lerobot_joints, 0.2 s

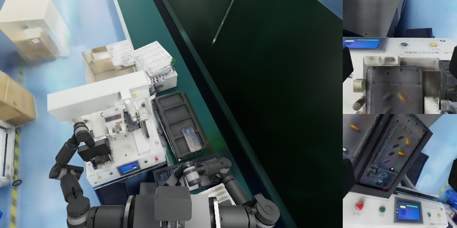R joints 154 -109 20 100 72 -101 60, 162 11 167, -18 28 -94, -74 60 32, 86. L joints -132 -51 122 -106 -86 127 105, 283 428 194, -40 -15 -91, -35 94 0, 86. Camera 60 12 1284, 46 -1 -89, 0 -100 1
{"right_j1.pos": 154.1, "right_j2.pos": -109.0, "right_j3.pos": 20.0, "right_j4.pos": 100.1, "right_j5.pos": 72.2, "right_j6.pos": -101.4, "right_j7.pos": 60.2, "right_grip.pos": 100, "left_j1.pos": -131.8, "left_j2.pos": -50.5, "left_j3.pos": 122.1, "left_j4.pos": -106.3, "left_j5.pos": -86.1, "left_j6.pos": 126.9, "left_j7.pos": 104.7, "left_grip.pos": 100}

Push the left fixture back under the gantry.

{"right_j1.pos": 154.1, "right_j2.pos": -109.0, "right_j3.pos": 20.0, "right_j4.pos": 100.1, "right_j5.pos": 72.2, "right_j6.pos": -101.4, "right_j7.pos": 60.2, "right_grip.pos": 100, "left_j1.pos": -125.4, "left_j2.pos": -46.9, "left_j3.pos": 121.3, "left_j4.pos": -113.3, "left_j5.pos": -90.6, "left_j6.pos": 124.9, "left_j7.pos": 101.0, "left_grip.pos": 100}
